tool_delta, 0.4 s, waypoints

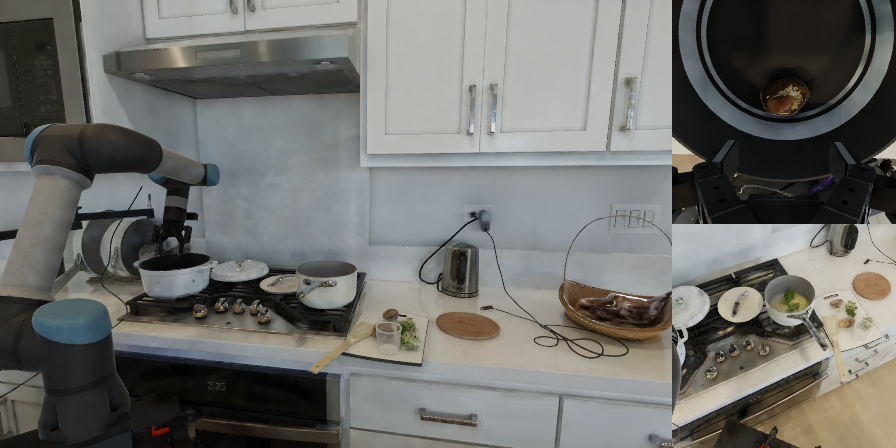R -589 314 1275, -6 93 -37, 98 0 -18, 69. Camera 512, 0 17 99, 100 1 0

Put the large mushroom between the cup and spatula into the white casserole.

R546646487508510490501
